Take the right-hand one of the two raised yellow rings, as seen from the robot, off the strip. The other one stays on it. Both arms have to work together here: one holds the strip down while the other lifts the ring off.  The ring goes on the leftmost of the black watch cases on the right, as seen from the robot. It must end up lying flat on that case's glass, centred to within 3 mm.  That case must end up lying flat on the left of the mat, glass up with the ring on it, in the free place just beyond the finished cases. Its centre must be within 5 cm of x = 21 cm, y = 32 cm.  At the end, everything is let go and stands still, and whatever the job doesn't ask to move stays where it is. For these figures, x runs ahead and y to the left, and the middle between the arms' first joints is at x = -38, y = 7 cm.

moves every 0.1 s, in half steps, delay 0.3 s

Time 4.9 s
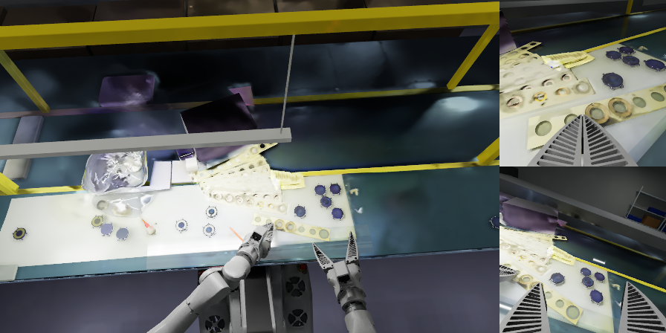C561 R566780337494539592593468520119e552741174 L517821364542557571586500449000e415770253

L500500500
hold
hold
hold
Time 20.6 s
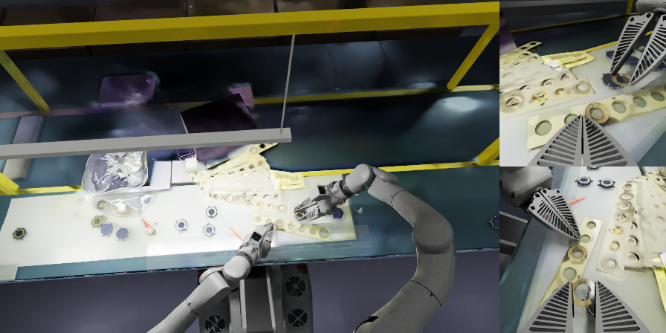C561 R545816371443582495492500600033e615710301 L517821364542557570586500449000e415770253

R509500511500520500500
R507500511500518500500
R509500511500518500500
R509500509500518500500
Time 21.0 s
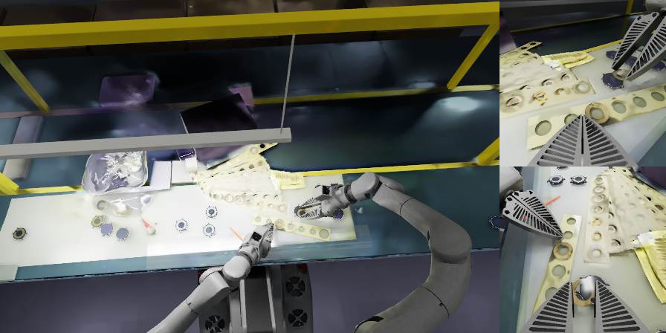C561 R547816374443582506511500599033e620708296 L517821364542557570586500449000e415770253

R508500505500510500500
R506498506500510500500
R507500509502516502500
R506500506500512500500
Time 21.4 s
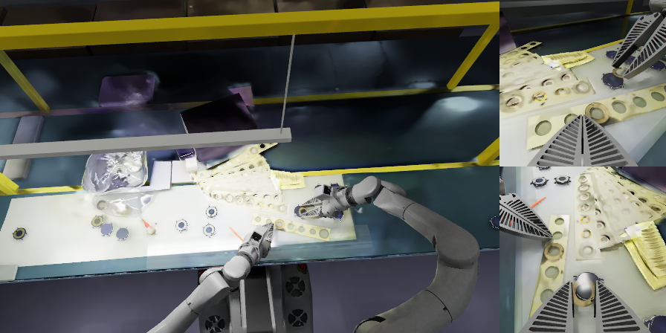C561 R549816376444582512521500598033e622708293 L517821364542557570586500449000e415770253

R504500502
hold
hold
hold
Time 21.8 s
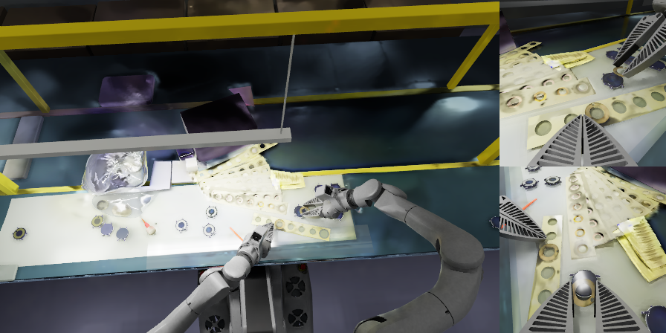C561 R550816377445582516528501596033e623707291 L517821364542557570586500449000e415770253

R490502505
R483506507
R484508505
R490508505
R494506504502500500500
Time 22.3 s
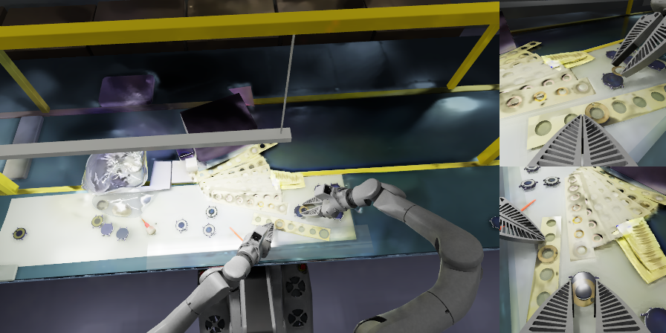C561 R549816378445582516528500596033e622707292 L517821364542557570586500449000e415770253

R494508504
R492510501
R490510501
R492508503
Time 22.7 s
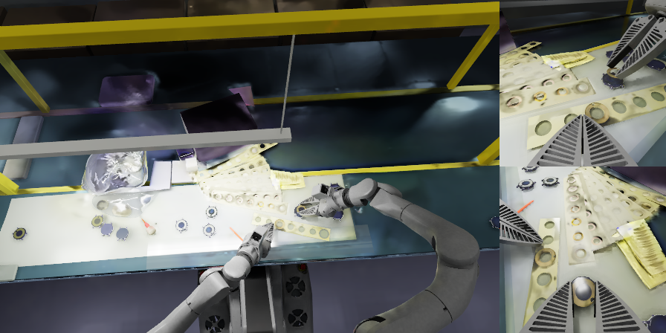C561 R547817378445582517529500596033e621708293 L517821364542557570586500449000e415770253

R494504504
R496500504
R496498504
R496498504
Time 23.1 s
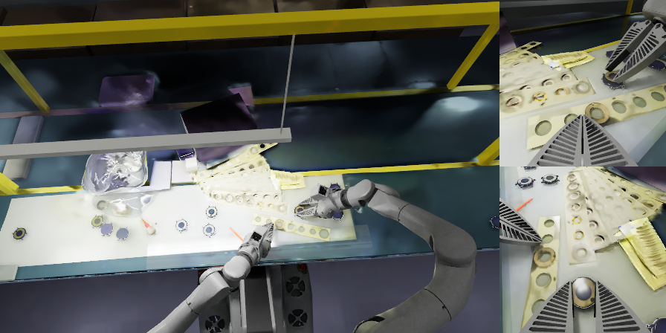C561 R546819378445582516529500596033e621708294 L517821364542557570586500449000e415770253

R496498502
hold
hold
hold
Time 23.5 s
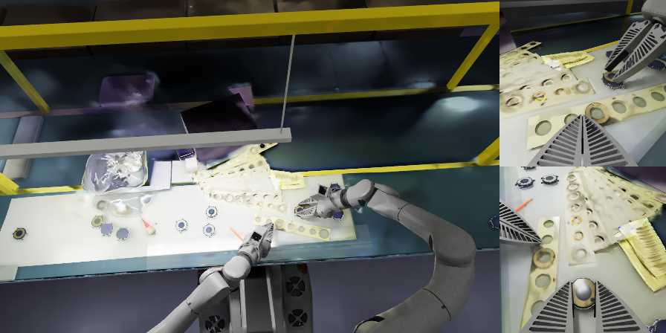C561 R545819379445582517529500596033e621709294 L517821364542557570586500449000e415770253

hold
hold
R500502500
R500504498
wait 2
R500502500500502500524
R500502500500500500524
R500502498498500500514
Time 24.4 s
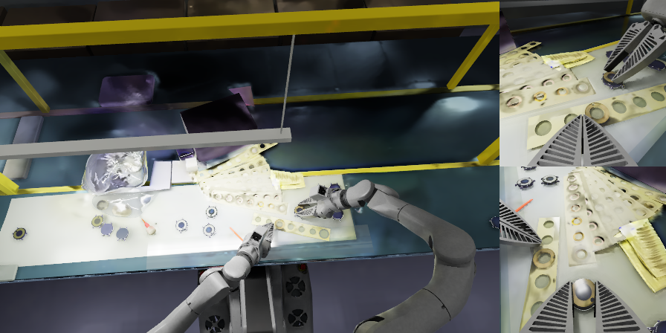C561 R545819379445582517528499596033e621709294 L517821364542557570586500449000e415770253

hold
hold
hold
hold
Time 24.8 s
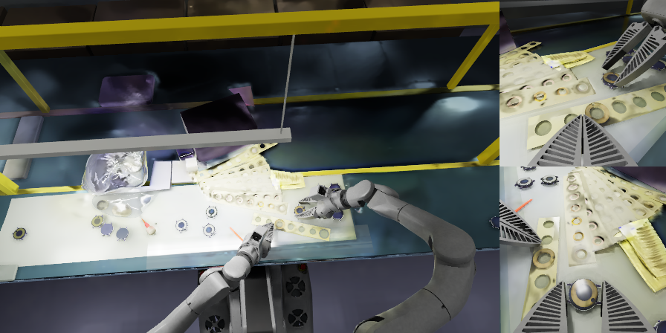C561 R545819379445582517529500596055e621709294 L517821364542557570586500449000e415770253

R502504500
R502508500
R500510500
R498508500
R498502502
hold
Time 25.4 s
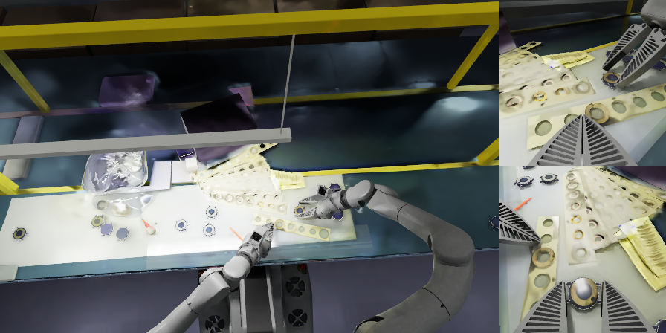C561 R545821379445582516529500596055e620709295 L517821364542557570586500449000e415770253

R498498504
R496498502
R496498502
hold
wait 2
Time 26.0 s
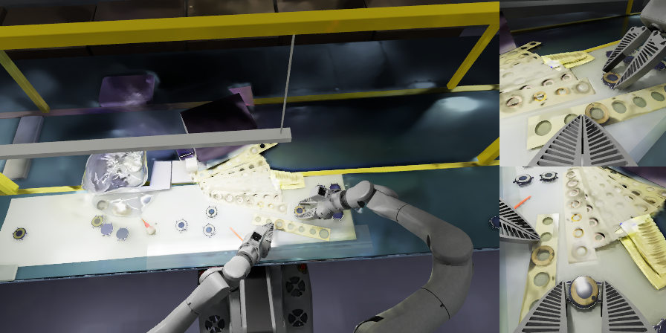C561 R545821379445582516529500596055e620710295 L517821364542557570586500449000e415770253

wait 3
L496478500
L492456497
L465436489504498498500
L439432480506498496500
L420442466506498498500
L419448460504498500500
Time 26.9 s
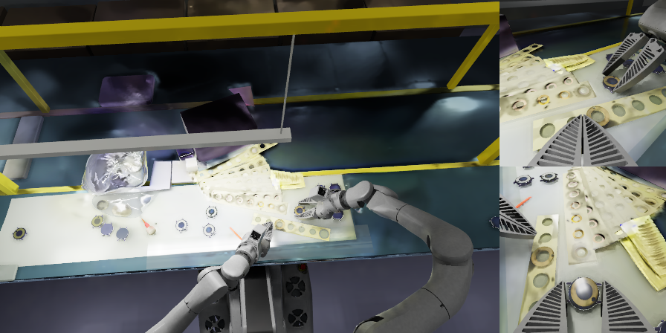C561 R545821379445582517529500596055e620710295 L515816364542557571586500450000e413769252

L421450458504498498500
L421450458504498498500
L423448458502498498500
L425448456502498498500
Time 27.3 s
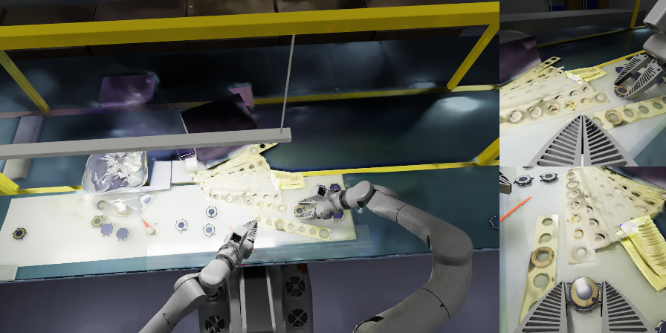C561 R545821379445582517529500596055e620710295 L499802359540553575588501452000e402762241

L425450456504498496540
L427454455502498496540
L429456453500500496540
L429454455502500496540
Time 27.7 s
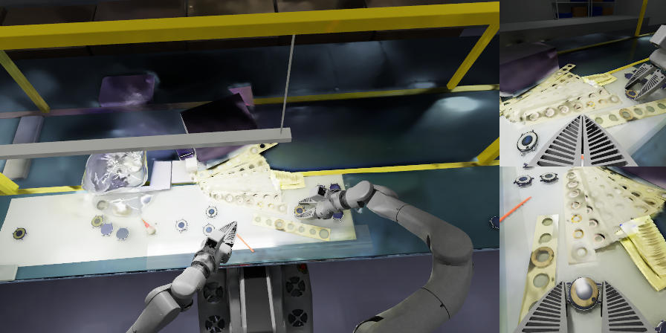C561 R545821379445582517529500596055e620710295 L480789353539549578589502455006e392750225

L429456455502498496540
L425454458502496496540
L421450462504496496540
L420446464504496494529
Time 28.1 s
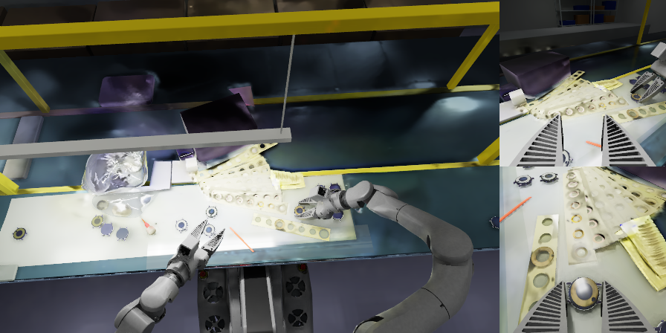C561 R545821379445582517529500596055e620710295 L463777346539546580590502456069e390738205

L420448466504496496513
L422448468504496496500e532464440
L440460476502496496500e525470458
L455472483
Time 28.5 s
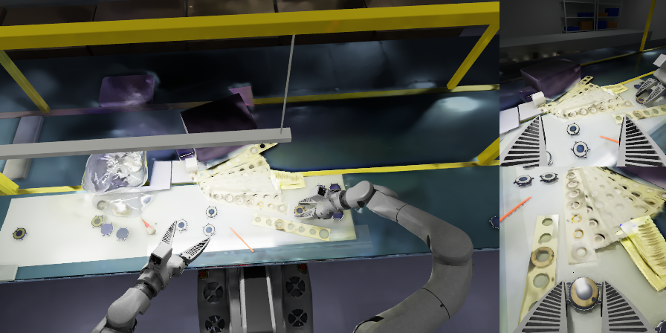C561 R545821379445582517529500596055e620710295 L446766339538543582591502458117e396730187

L477484492
L492496497
hold
hold
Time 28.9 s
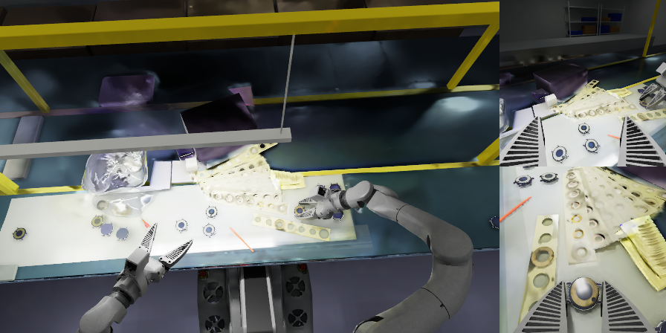C561 R545821379445582517529500596055e620710295 L435758335537541583591501459119e400725179

R500500500500500500495
R500500500500500500496
R500500500500500500494
hold
R500500500500500500495
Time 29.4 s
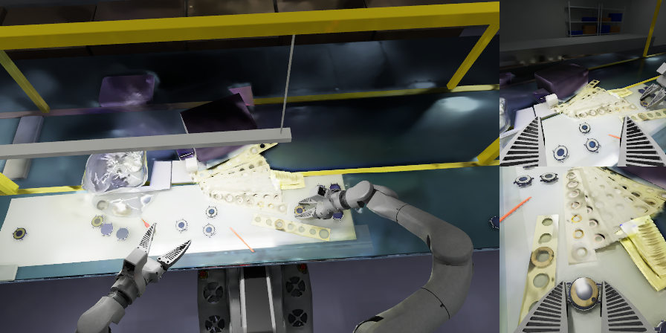C561 R545821379445582517529500596051e620710295 L434758335537541583591500459119e400725179

hold
R500500500500500500494
R500500500500500500494
R500500500500500500495
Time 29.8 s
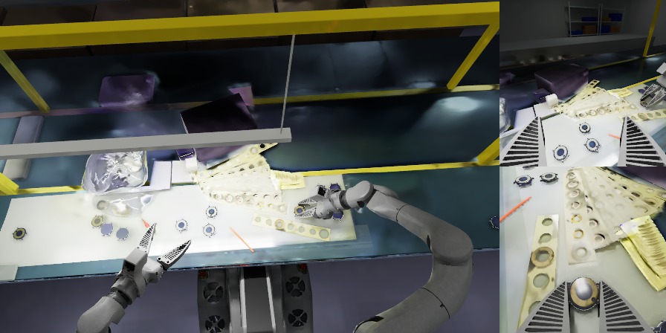C561 R545821379445582517529500596046e620710295 L434758335537541583591500460119e401725179

R500500500500500500505
R500476500
R498452500
R476450504500504500500
R452462504500508500500
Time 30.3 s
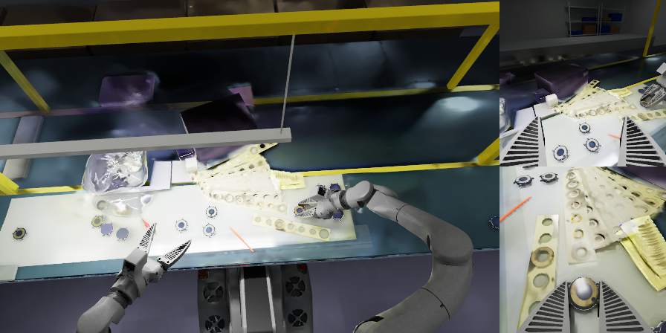C561 R544820378444581517529500596045e620709295 L434758335537541583591500459119e401725179

R450472504500506498500
R446484504500504498500
R435494507500506498500e482510523
R430500503500508498500e478516524
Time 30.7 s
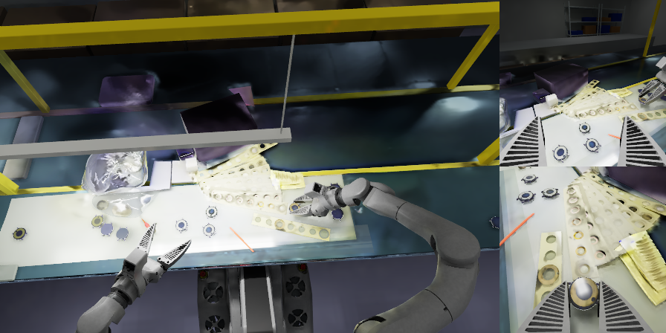C561 R537812379445581518532501595045e620706295 L435758335537541583591500459119e401725179

R461518485496506498500
R459512489496504498500
R440504500498506498500
R428504497500506498500
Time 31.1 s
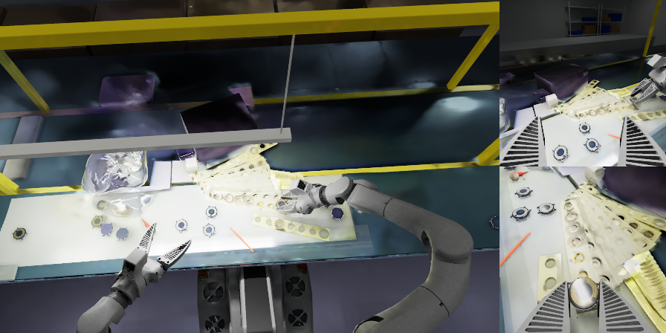C561 R525810381446581522537499593045e617707299 L435758335537541583591500459119e401725179

R456508495
R456508495498502498500
R442506500498506500500
R430506499498508498500e462524529
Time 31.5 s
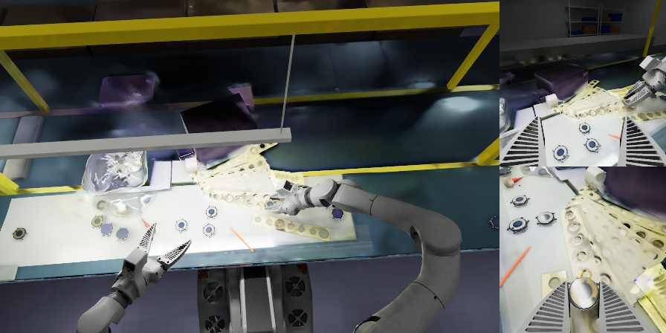C561 R514810381447581524541499591045e612707305 L435758335537541583591500459119e401725179

R458508497e475522518
R461518489496504498500
R446510498498506498500
R430506499500506498500
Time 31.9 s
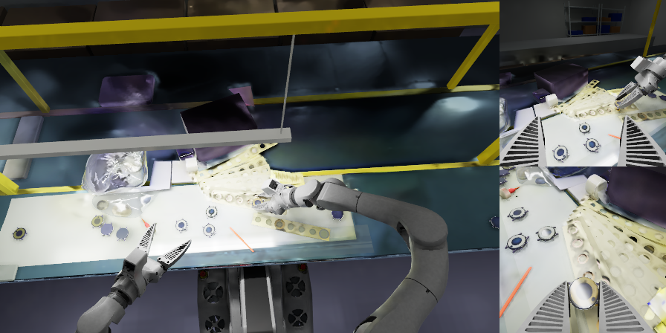C561 R501809382447581527544500590045e606709310 L435758335537541583591500459119e401725179

R456508497
R456508497498504498500
R442504502498508498500
R428504499500506500500e444530520
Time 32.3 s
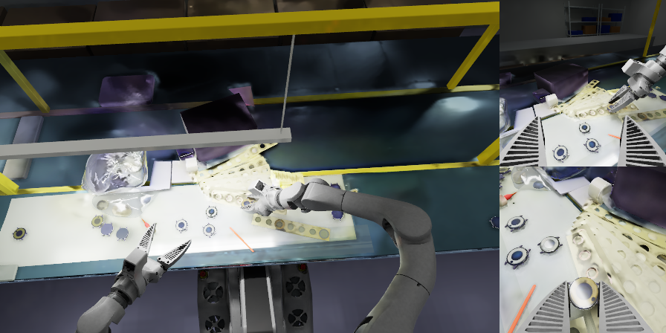C561 R489810381449581528548500588045e597712315 L435758335537541583591500459119e401725179

R454508497e463528511
R461516491496504498500
R444508500498508498500
R428504499500508498500
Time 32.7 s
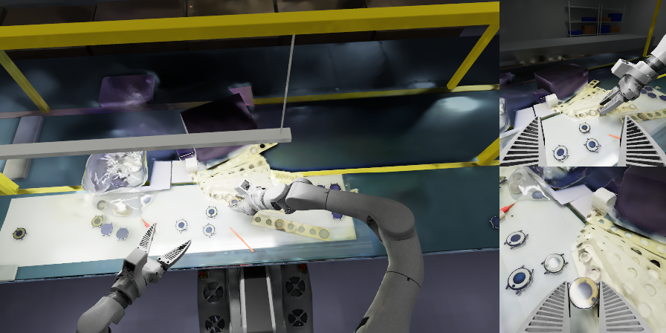C561 R478809383450581531552500585045e590715318 L435758335537541583591500459119e401725179

R452506495
R452506496498502498500
R442504502498506498500e438528503
R426502499500506500500e428534501
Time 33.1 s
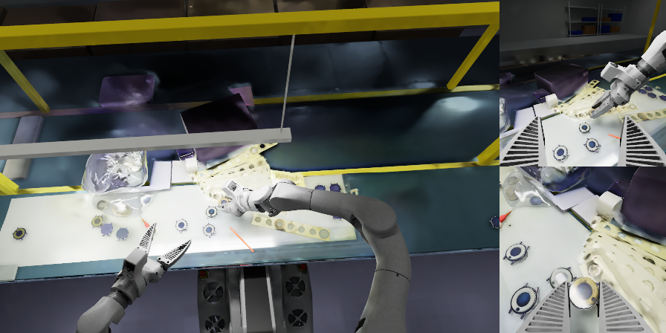C561 R466810383452581533557500582045e578719321 L435758335537541583591500459119e401725179

R457516489
R455512491498504498500
R440504500498508498500
R424502496498506500500
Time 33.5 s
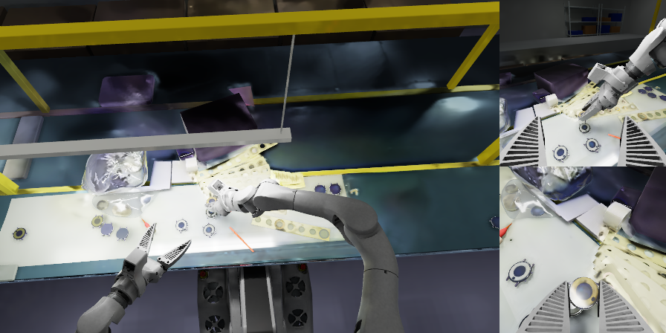C561 R455810384453581535560500580045e568722322 L435758335537541583591500459119e401725179

R452504496
R452508495500504498500
R446512500500506498500
R440512494498504500500e428522477
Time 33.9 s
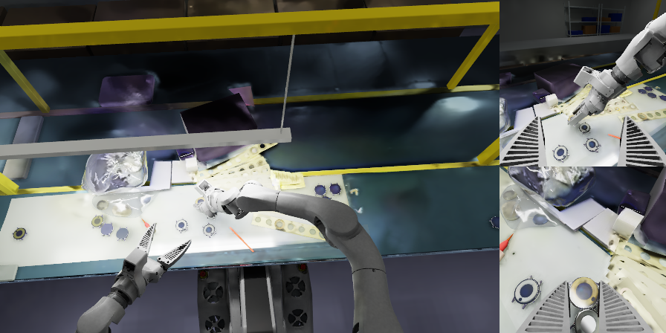C561 R443810384455581537563500577045e554725320 L435758335537541583591500459119e401725179

R456508495e445518478
R481526491498502498500
R492530493
R496528498
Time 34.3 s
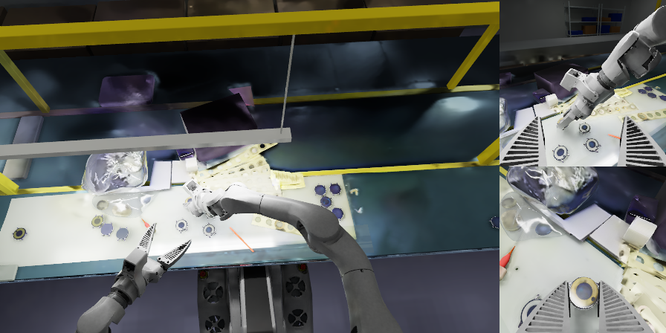C561 R434811385456581538566500575045e544727318 L435758335537541583591500459119e401725179

R498526500
R500522500
R500518500
R500510500
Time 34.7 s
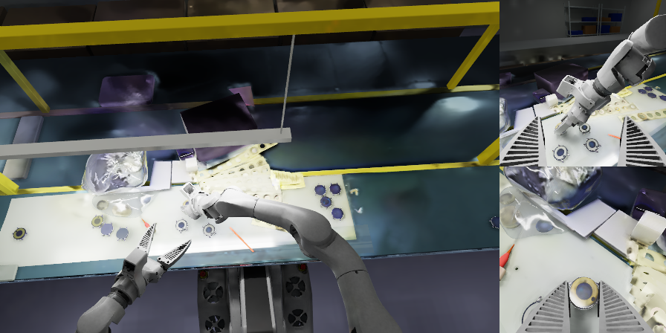C561 R432816384457582538567501574045e540729316 L435758335537541583591500459119e401725179

R502510500
R502514502
R502516500
R502514500
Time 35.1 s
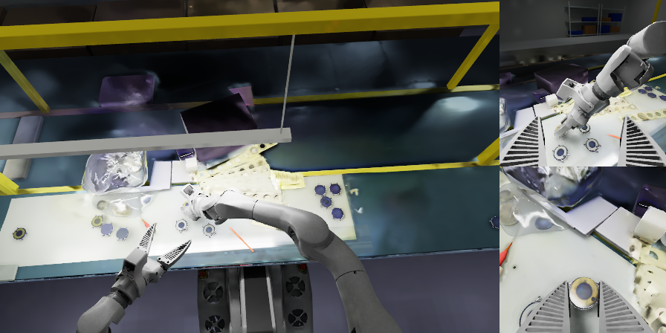C561 R431818384457582538567501574045e539731315 L435758335537541583591500459119e401725179

R502510500
R502508500
R502506500
R504504500
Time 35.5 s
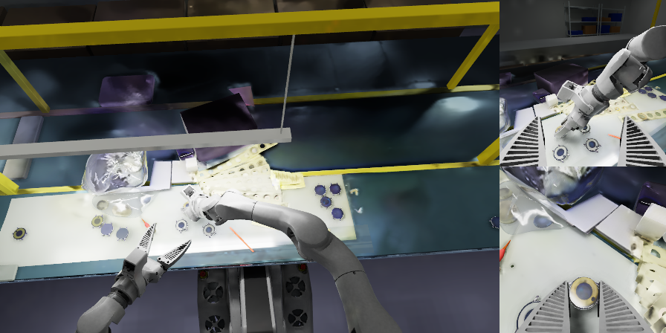C561 R431820384457582538567501574045e539731314 L435758335537541583591500459119e401725179

R504504502
R502504502
hold
hold
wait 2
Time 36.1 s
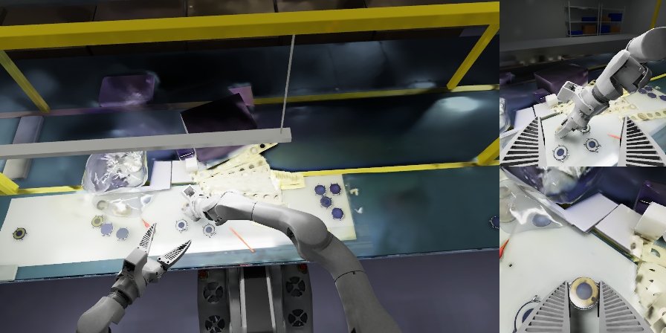C561 R432820384457582538567500574045e539732314 L435758335537541583591500459119e401725179

R502502500
R500504500
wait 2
R500500500500500500516
R500500500500500500516
R500500500500500500510
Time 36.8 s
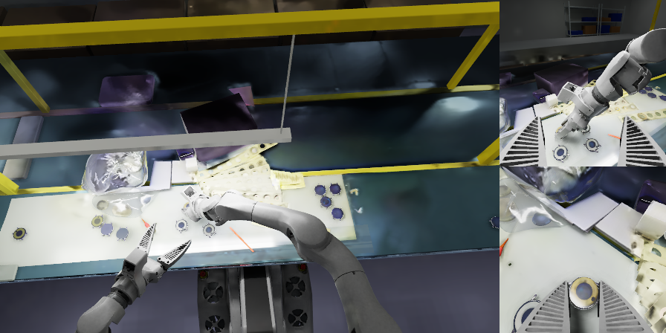C561 R432821384457582538567500574045e539732314 L435758335537541583591500459119e401725179

hold
hold
hold
R502478498
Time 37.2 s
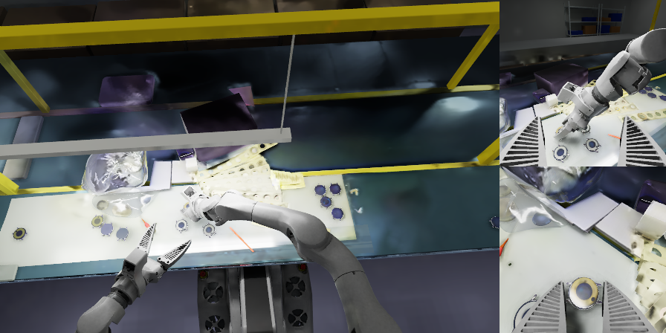C561 R432821384457582538567500574059e539731314 L435758335537541583591500459119e401725179

R502456498
R517430487
R534418476
R538432479
R533448484e543498511
R519470491e522504504
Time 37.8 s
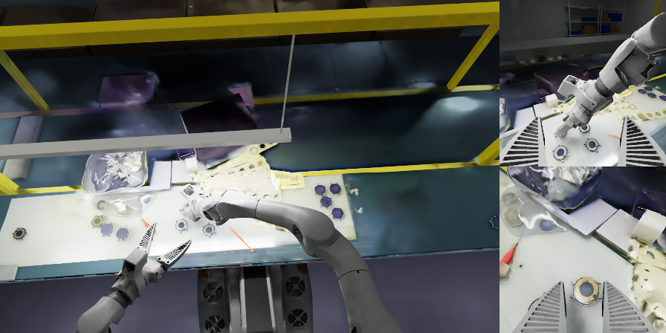C561 R433812381457582538567501574059e543729317 L435758335537541583591500459119e401725179

R511498493
R504500496
hold
hold
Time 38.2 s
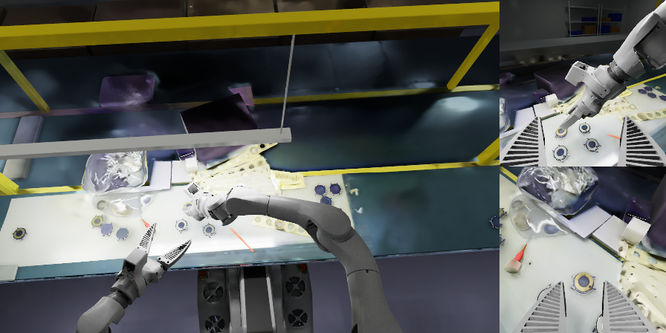C561 R438804379457582539567500574059e551728319 L435758335537541583591500459119e401725179

hold
hold
hold
hold
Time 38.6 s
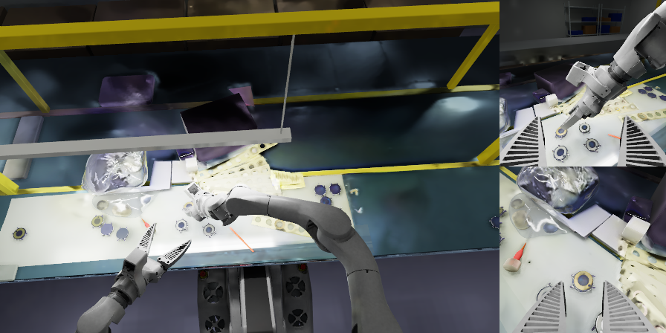C561 R438804378457582539567500574059e551728319 L435758335537541583591500459119e401725179

hold
hold
hold
hold
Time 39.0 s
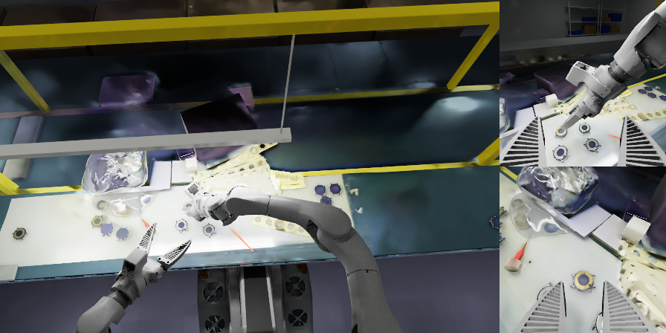C561 R438804378457582538567500574059e551728319 L435758335537541583591500459119e401725179

hold
hold
hold
hold
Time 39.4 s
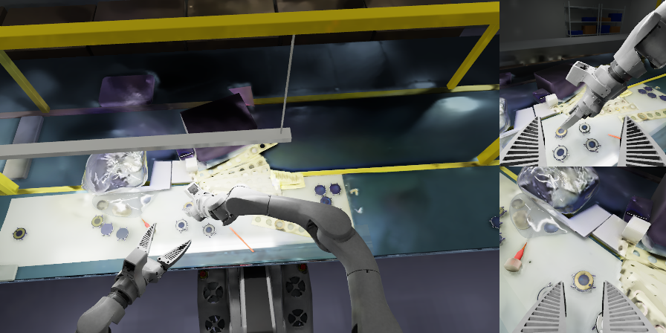C561 R438804378457582538567500574059e551728319 L435758335537541583591500459119e401725179

hold
hold
hold
hold
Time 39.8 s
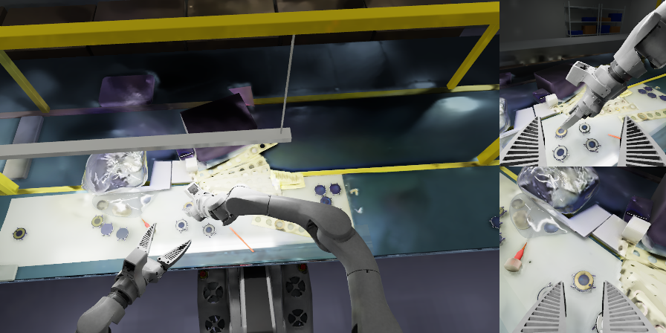C561 R438804378457582538567500574059e551728319 L435758335537541583591500459119e401725179

done
